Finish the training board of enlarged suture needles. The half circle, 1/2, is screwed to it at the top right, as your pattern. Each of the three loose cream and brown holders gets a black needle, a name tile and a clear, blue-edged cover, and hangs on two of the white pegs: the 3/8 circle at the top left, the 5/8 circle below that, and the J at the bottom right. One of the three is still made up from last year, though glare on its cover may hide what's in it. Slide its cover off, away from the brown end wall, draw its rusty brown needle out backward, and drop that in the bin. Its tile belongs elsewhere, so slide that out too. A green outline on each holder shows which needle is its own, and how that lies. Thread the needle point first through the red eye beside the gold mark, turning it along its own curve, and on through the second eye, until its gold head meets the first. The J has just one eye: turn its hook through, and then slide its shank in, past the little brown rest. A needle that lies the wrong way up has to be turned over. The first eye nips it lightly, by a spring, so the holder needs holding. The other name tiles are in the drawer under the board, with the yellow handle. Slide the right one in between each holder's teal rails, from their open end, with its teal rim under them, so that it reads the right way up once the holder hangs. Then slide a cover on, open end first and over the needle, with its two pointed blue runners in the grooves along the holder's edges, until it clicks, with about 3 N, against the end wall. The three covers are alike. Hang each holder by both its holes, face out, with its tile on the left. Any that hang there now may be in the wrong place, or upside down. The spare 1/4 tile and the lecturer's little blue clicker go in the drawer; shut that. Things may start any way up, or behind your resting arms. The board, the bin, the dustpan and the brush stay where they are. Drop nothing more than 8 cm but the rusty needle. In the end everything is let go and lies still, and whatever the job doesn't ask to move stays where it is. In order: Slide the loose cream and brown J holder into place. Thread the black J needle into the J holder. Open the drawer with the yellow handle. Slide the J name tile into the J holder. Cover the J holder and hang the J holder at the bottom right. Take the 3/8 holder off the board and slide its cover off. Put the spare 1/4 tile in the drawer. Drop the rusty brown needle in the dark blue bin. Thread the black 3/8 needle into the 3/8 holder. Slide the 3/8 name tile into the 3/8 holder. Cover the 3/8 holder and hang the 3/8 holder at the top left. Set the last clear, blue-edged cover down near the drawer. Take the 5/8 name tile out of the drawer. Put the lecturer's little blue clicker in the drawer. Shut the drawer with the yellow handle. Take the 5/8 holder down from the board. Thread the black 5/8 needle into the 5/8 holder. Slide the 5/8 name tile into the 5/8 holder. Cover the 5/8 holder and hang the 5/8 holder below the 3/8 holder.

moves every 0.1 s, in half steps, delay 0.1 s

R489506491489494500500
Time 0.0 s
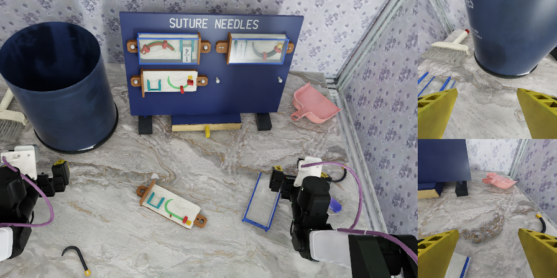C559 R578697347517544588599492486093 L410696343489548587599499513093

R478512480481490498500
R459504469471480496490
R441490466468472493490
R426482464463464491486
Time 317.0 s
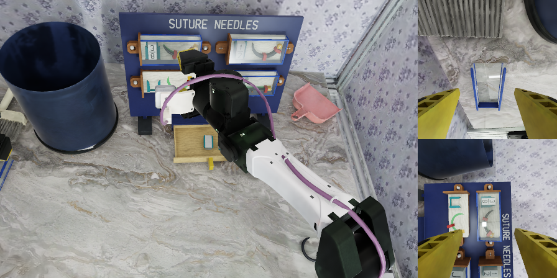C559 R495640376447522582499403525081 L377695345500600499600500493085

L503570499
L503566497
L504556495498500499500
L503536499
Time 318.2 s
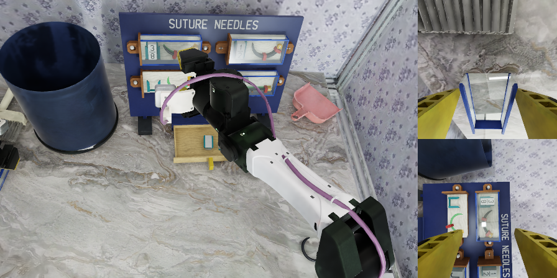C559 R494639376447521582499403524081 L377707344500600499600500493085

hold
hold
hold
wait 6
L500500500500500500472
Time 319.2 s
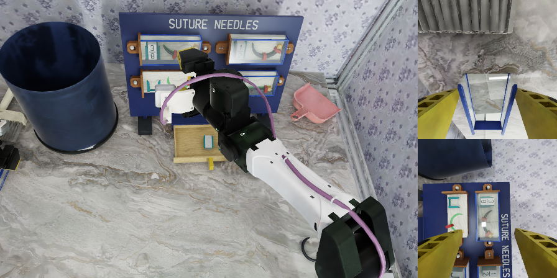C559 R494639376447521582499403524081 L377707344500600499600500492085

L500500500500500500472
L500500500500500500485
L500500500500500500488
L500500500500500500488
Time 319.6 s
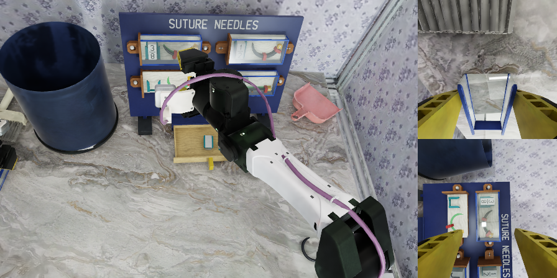C559 R494639376447521582499403524081 L377707344500600499600500492070

L500500500500500500488
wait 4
R499498493498496506500 L502480494498500499490
R497498486495494511500 L504462491496500498490
R495498470486492529500 L505428493499500497490
R492496451474488546500 L506394496503500499490
R495498435462486564500 L514394487513496499490
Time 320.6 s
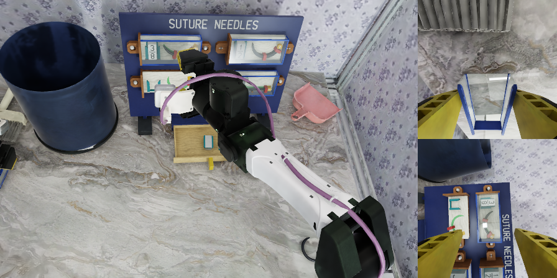C559 R494641376446522581503404528081 L377705344500600498600500492070

R498480423455486576500 L527404468521492496490
R497462416451486586500 L542416446527486492490
R495456415449486589500 L545422450536482491490
R495466415443486589505 L546430463543478490490
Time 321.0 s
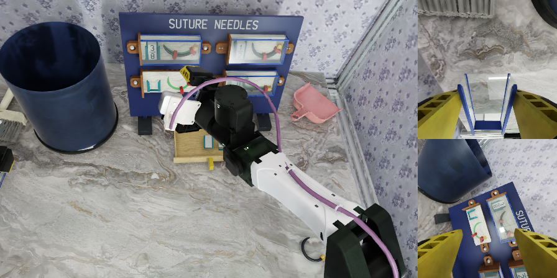C559 R493644366435521573534421552081 L383697335502600502600498496070

R497478416438484585505 L545438471549478488490
R497484416434482583505 L552438474553476483490
R497484416433482582500 L559436473557472479490
R496482413430480579500 L570430473562472472490
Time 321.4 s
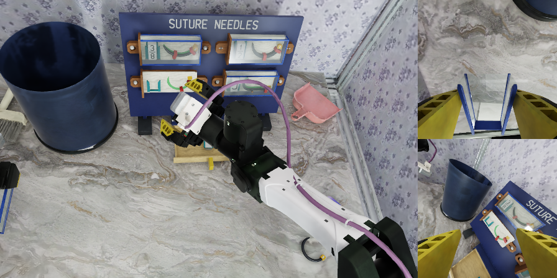C559 R493646356426517565554458573087 L393693323508598516599491506070

R497484414429478576500 L578426475564470466490
R497484414426478573500 L588422481564474458490
R498488412425478570500 L595420486564476451490
R498492412422476567500 L606418491564482440490
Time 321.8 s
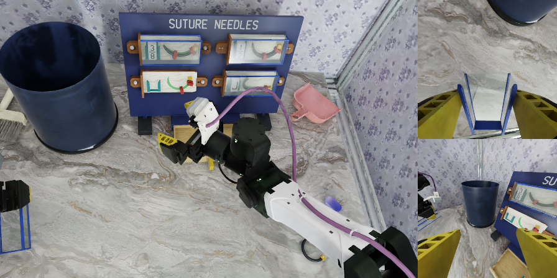C559 R492648347418513555556506582087 L407688314519590540595473516070

R501494411421476564500 L616414493565486434490
R501496411420474561500 L627406502562494426490
R501496411419474557500 L635398510560500421490
R501498411418472554500 L635396520551508420490
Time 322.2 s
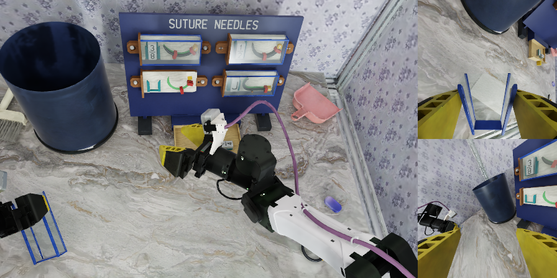C559 R492652338412510546545548576087 L421684309536573558583446516070

R500500409415470551500 L629398524544512421490
R500502409415470547500 L612396532538514427490
R499504410416470545500 L603396535533516432490
R498502417421472538500 L595392538531520437490
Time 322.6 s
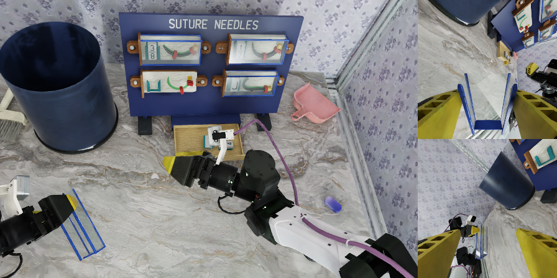C559 R492656329407506535524583550087 L441679310559549563559419508070

R499504421427474534500 L592392539529524441490
R498506432436476527500 L588396539528526444490
R500512439445478522500 L586398539526528448490
R499514452454482515500 L583400540525530452490
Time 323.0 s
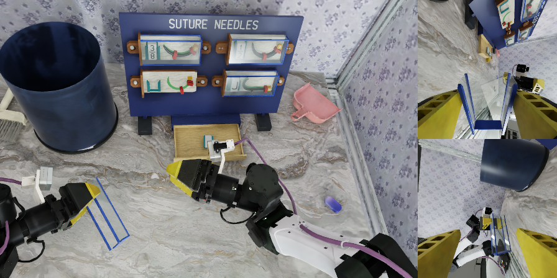C559 R492657321403500525504598517087 L456675316577531556533406506070

R500518459461486510500 L582392543527532453490
R500516465474488504500 L577392550525534456490
R500514470484490502500 L575382558528534460490
R501512472491492501500 L565378556531530463490
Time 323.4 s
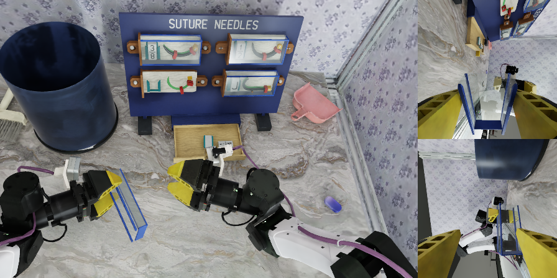C559 R492658319403499523500600504087 L466675322586521546517402511070

R500514474494492499500 L557388546529528469490
R500514474494494499500 L540404528524522475490
R500516474494494499500 L531418520521518481490
R500512478496494498500 L518426508521514485490
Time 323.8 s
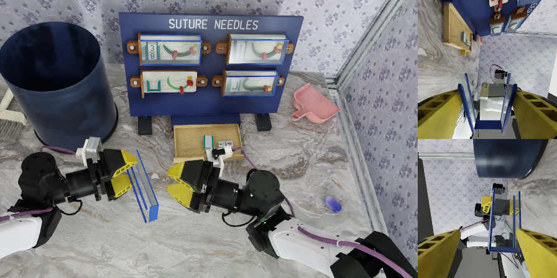C559 R492659318402499521499600502087 L474669330592510539506401511070

R501502487 L514432504524512489490
R502496494 L508436501525510491490
R502496496 L506438501525508491490
R503494499 L506440501527508494490
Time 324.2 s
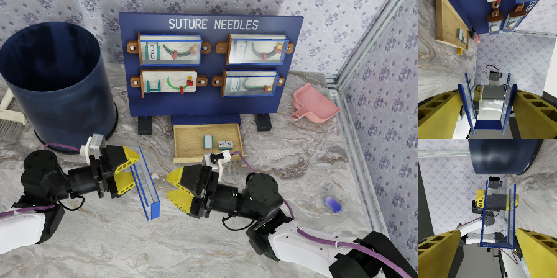C559 R492660316402500519500600500087 L475668330593507537503401512070

R502494501 L506440501527508494490
R502494501 L504448500524506495490
R502494501 L503462499519504497490
R502494501 L502476496512502498490
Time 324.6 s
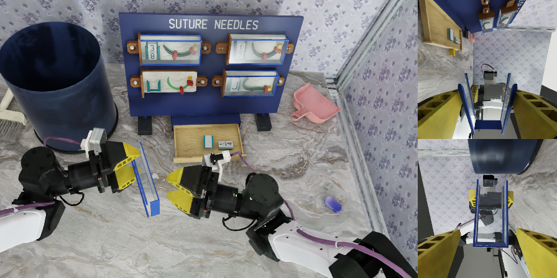C559 R492660316402500519500600500087 L476663331594502534501400505070

R502494501 L499484497
L498488499
L498490499
L497492501
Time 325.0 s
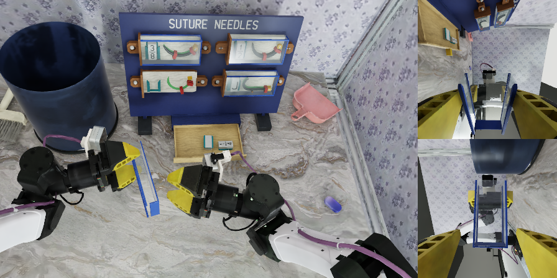C559 R492659316402500519500600501087 L476661330594501533500400502070

L499496502
hold
hold
hold
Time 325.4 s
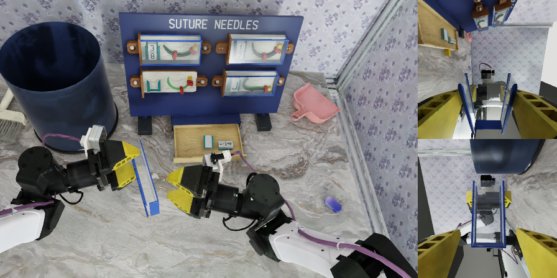C559 R492659316402500519500600501087 L476660330594500533500400501070

R482502506497500501500
R465502511497498501500
R450502516
R439502520
R448502521497502501500
R456502522
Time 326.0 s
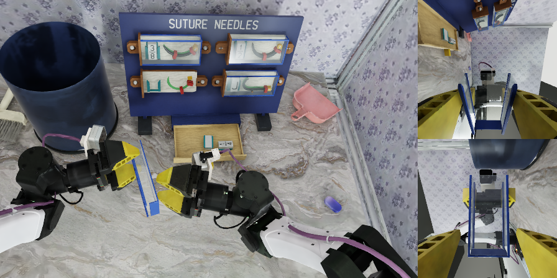C559 R486659315401499514499600501087 L476660330594500533500400501070

R471504522496506500500
R480506522496506500500
R485508520494506499500
R487510521494506499500
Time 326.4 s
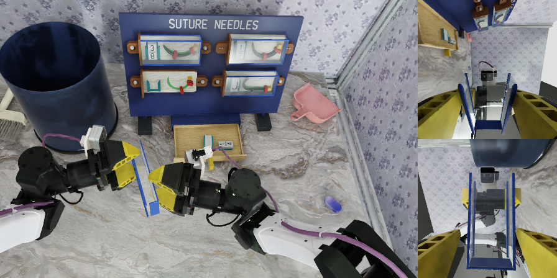C559 R483659315401499514499600501087 L476660330594500533500400501070

R488508519494506499500
R488510519494506499500
R489508515496506500500
R494504508
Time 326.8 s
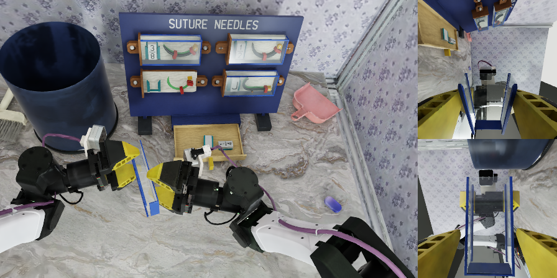C559 R482660317401499515499600500087 L476660330594500533500400501070

R498498504
R499496502
R500494500
R498496499
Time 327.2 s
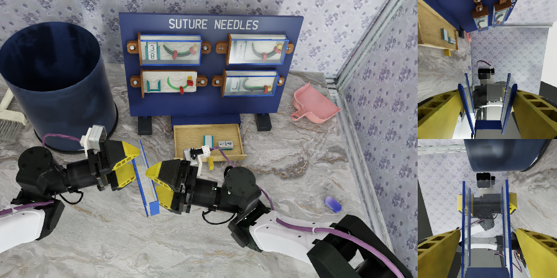C559 R481660318401500517499600498087 L476660330594500533500400501070

R499496497
hold
R501500498500500500470
R500500500500500500470
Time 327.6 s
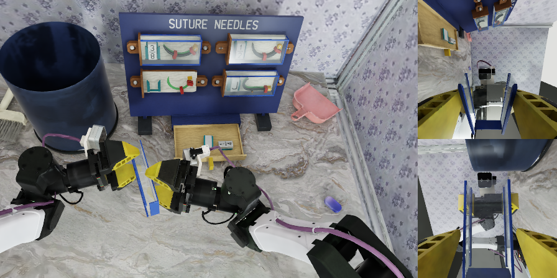C559 R481660318401499517499600499080 L476660330594500533500400501070

R500500500500500500484
R500500500500500500488
R500500500500500500488
R500500500500500500488
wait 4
L500502500498500499516
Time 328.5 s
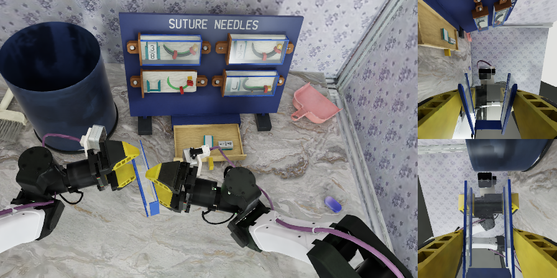C559 R481660318401499517499600499070 L476660330594500533500400501070

L500500500498500499516
L500500500498500499512
hold
hold
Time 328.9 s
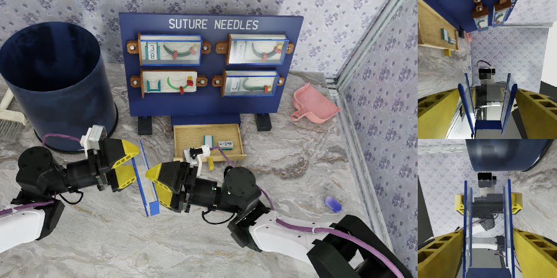C559 R481660318401499517499600499070 L476660330594500533500400501085

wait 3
L481502490
L462502482500504500500
L442502473
L431506464
L445510461496506500500
L461510464496506500500
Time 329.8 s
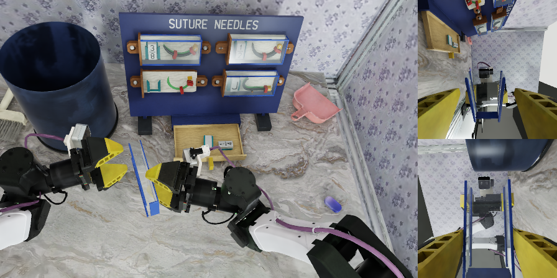C559 R481660318401499517499600499070 L467659330593500536500400500085

R512510503499506493490 L483510469497508501500
R523520508498512488490 L492514473496506500500
R551536513501522477490 L499516478494506499500
R578546516508532466490 L498516480494504499500
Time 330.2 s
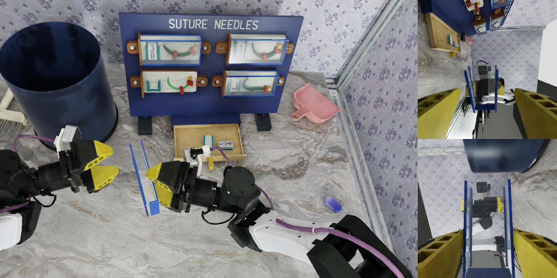C559 R481661318402502519501600498070 L464659328594500535500400499085

R609558516518540451490 L498514484496504500500
R631570525526546439490 L498514484
R643586526528544425490 L497510486
R649598522526540413490 L498506490
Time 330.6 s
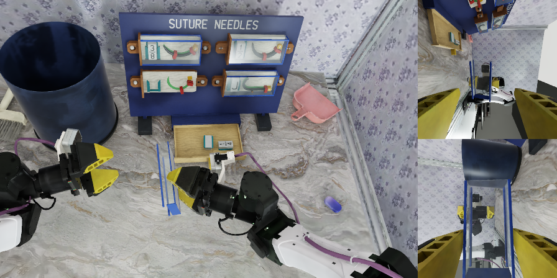C559 R496665321409517538520598505070 L464660327594500534500400501085

R652604517521532405490 L498500495
R655610509517526399490 L500500500
R656612506510516395490
R655604503504508393490
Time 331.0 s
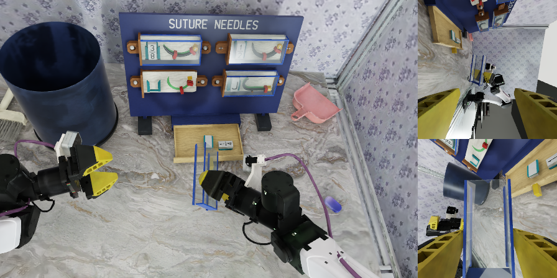C559 R519677327434546559563577510070 L464661326594501533500400501085

R651590503499498395490
R644568504497490399490
R631558503492482405490
R622562500486478411490
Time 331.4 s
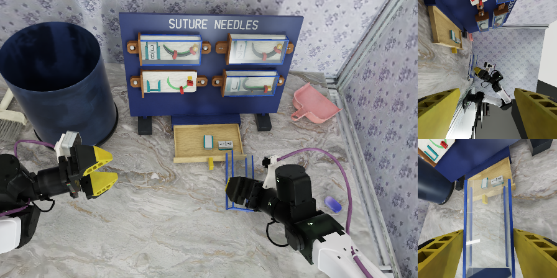C559 R538686330460568561589544510070 L464660326594501533500400501085

R606562495481474422490
R595554492481474433490
R566552493484476450490
R544554493490480463490
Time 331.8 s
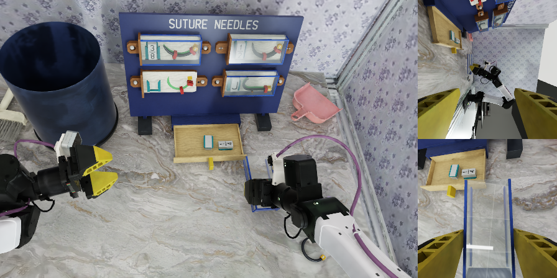C559 R554694333483583554598509518070 L464660326594500533500400501085

R526556489492486477490
R520552489495492487490
R517550485496496494490
R515546485495498496490
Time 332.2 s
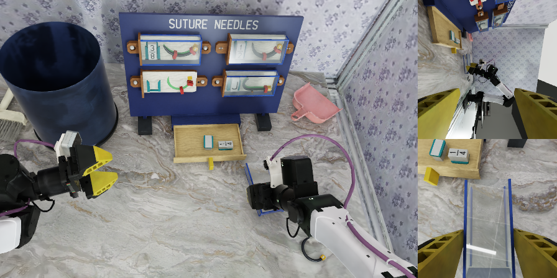C559 R555701333487585550597501524070 L464660326594500533500400501085

R513532486
R512522488
R512514488
R511516485
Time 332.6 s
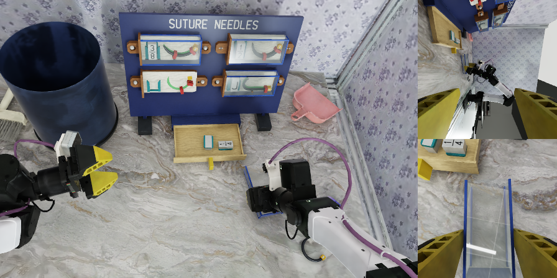C559 R556703333487585551597501524070 L464660326594500533500400501085

R511518483494500498490
R512518481494500498490
R511516485494500498490
R507508490
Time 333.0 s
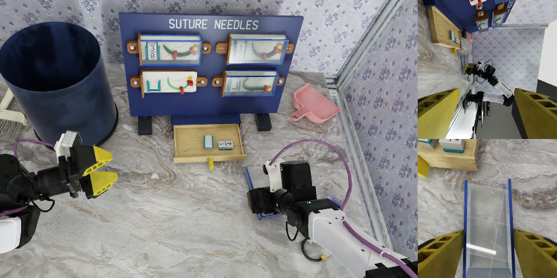C559 R557705332487586550597500524070 L464660326594500533500400501085

R502502496
R502502496
R502502496
R502502496
R500502496
R500502496
R500502496
R500502496
R500502496
R500502496
R500502496
R500502496
R500502496
R500502496
R502502496
R502502496
R500502496
R502502496498500499516
R502502496497500501516
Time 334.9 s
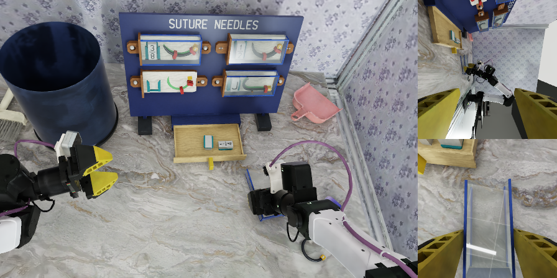C559 R557705331488586549597500525073 L464660326594501533500400501085

R501500498497502501512
R498496504
R497494507
R497492507
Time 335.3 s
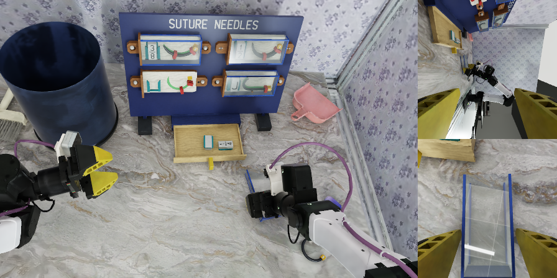C559 R558706330488587548597500525085 L464660326594501533500400501085

R497480503499502502500
R497468497497502501500
R497436501498500499500
R495408507
R475406528498502499488
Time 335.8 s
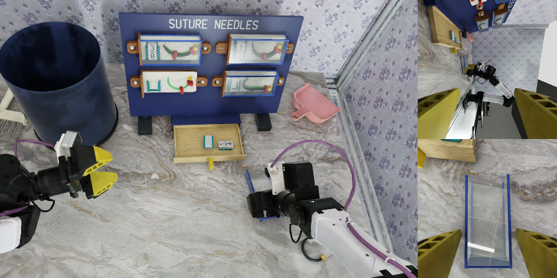C559 R558702329488588546597500525085 L464660326594501533500400501085

R456422542492504499488
R434454559481510498478
R422482565475514498484
R422500565471520496480
